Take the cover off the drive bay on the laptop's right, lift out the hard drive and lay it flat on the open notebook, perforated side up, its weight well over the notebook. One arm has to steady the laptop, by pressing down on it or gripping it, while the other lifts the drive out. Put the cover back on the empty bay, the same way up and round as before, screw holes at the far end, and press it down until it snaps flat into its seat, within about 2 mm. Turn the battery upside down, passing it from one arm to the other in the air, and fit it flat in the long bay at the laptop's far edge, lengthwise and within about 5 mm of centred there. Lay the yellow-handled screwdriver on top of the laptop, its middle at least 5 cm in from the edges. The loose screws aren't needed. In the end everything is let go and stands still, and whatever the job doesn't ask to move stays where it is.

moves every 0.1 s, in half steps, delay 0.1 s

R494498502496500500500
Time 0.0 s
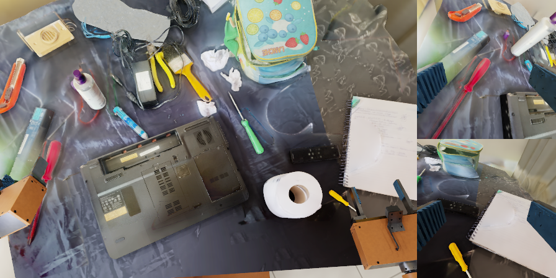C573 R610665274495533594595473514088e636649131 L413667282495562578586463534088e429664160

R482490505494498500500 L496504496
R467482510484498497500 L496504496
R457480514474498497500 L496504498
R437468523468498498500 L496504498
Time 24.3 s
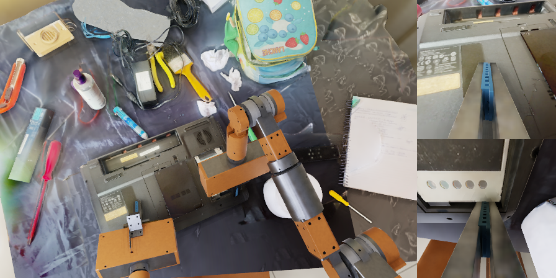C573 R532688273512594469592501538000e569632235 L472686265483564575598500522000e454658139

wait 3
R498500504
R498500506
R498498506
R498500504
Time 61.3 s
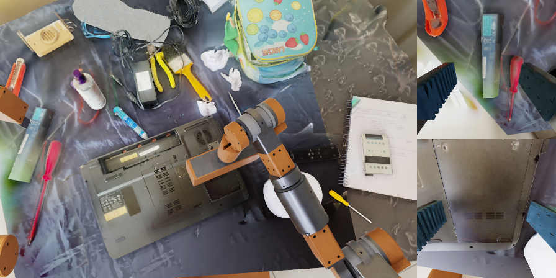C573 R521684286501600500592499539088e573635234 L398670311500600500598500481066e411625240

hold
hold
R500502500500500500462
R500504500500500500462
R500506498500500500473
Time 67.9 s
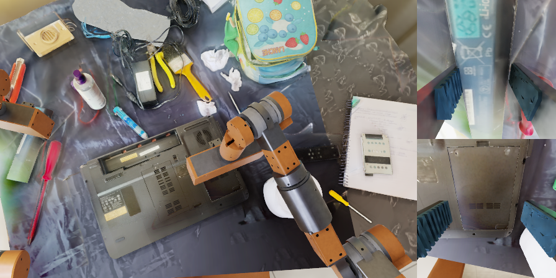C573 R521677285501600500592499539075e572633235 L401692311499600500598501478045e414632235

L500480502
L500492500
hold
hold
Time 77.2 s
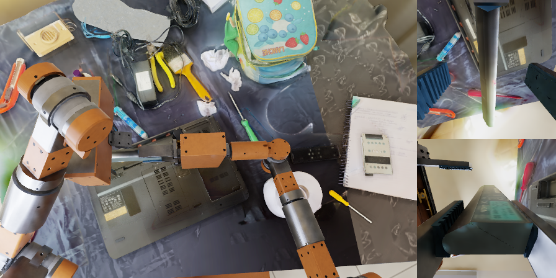C573 R477653288400501495501600500045e574646218 L462647288500600500505500400080e436628240

R500500500482500499490
R500502500468500498490
R500500500452500498490
R500500498434500497490
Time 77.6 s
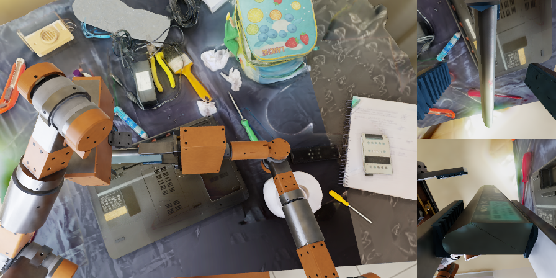C573 R477653288400501495502597474045e573646218 L462647288500600500505500400080e436628240

R498500498420500496490
R498500500412500496490
R500498500408500495490
R500500500412500496490
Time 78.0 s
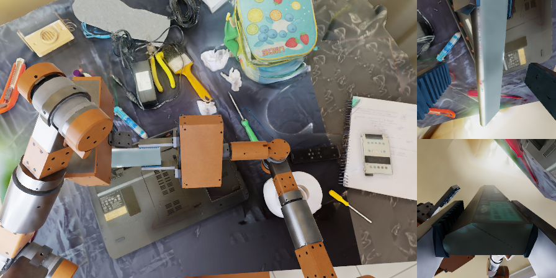C573 R477653288400500494505558419045e572645218 L462647288500600500505500400080e436628240

R500500500416500496490
R500500500432500497490
R500500500448500497490
R500500500464500498490
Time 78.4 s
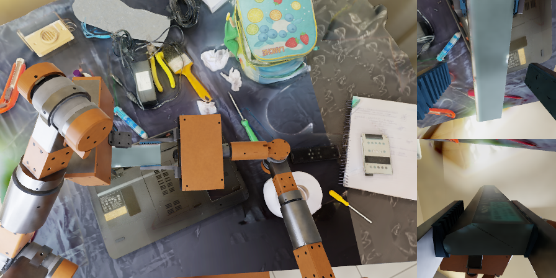C573 R477653288400500494506508400045e571645217 L462647288500600500505500400080e436628240

R500500500480500499490
R500500500490500499490
hold
hold
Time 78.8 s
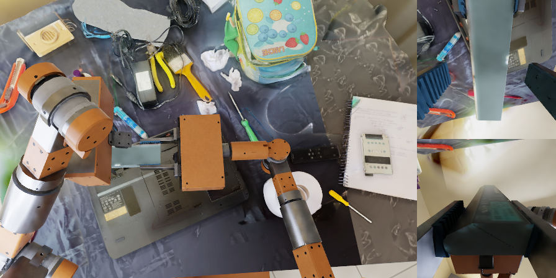C573 R477653288400500495505499400045e570645217 L462647288500600500505500400080e436628240

hold
L500506498500500500483
L498512498500500500483
L496516498500500500491
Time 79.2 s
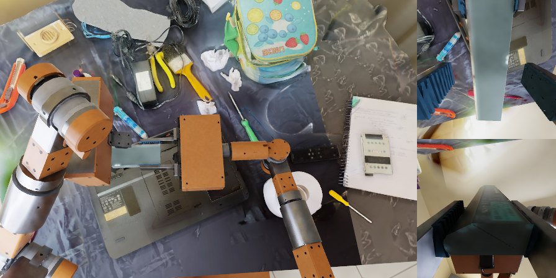C573 R477653288400500495505499400045e570645217 L462648288500600500505500400069e435628239

L496520496
L498520496
L500518498
L500516500
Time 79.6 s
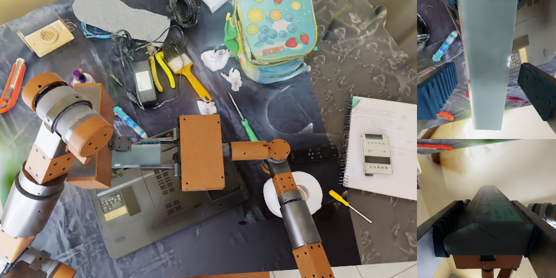C573 R477653288400500495505499400045e570645217 L462652287500600500505500400064e434631237

L500514500
L500508500
hold
hold
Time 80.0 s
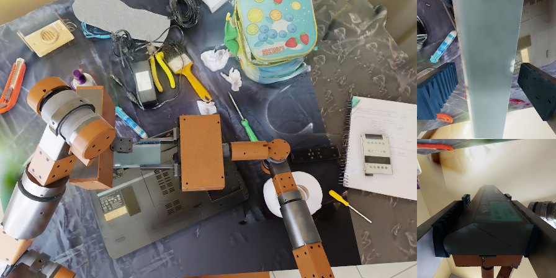C573 R477653288400500495505498400045e570645217 L462654287500600500505500400064e434632237

hold
L500500498500500500461
L500500500500500500461
L500500500500500500472
